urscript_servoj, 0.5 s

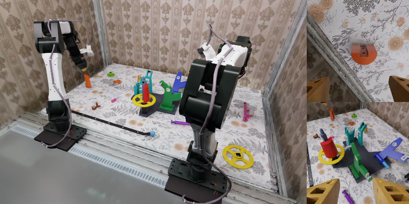R joints -10 66 63 -54 -59 -54, 270 -205 276, 42 79 -45, 89 -46 1, 39. L joints 29 117 106 -73 9 63, 375 491 138, 17 -8 -98, -55 -84 -3, 72. Camera -405 -304 598, 76 31 -58, 38 -92 0
servoj([-0.1702, 1.1525, 1.1031, -0.9449, -1.0259, -0.9387]) # right
rq_move(148) # right
servoj([0.5013, 2.0352, 1.8582, -1.2745, 0.1559, 1.0954]) # left
rq_move(59) # left

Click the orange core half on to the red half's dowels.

rq_move(146) # right
servoj([0.5102, 2.0350, 1.8127, -1.2480, 0.1905, 1.1002]) # left
